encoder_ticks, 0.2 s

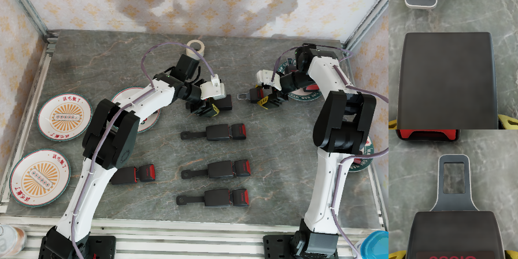R joints -6 143 117 -66 -42 -100, 481 -239 30, 4 67 -74, 100 2 8, 53. L joints -27 148 115 -25 39 46, 457 -86 14, 4 -75 -66, -100 -6 0, 48. Camera 3 8 839, 40 -2 -92, -1 -100 2
1982,3680,3381,1299,1570,907,53,1740,3730,3361,1767,2491,2566,48

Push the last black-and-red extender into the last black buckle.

1985,3708,3397,1234,1548,878,12,1740,3730,3361,1766,2491,2567,5
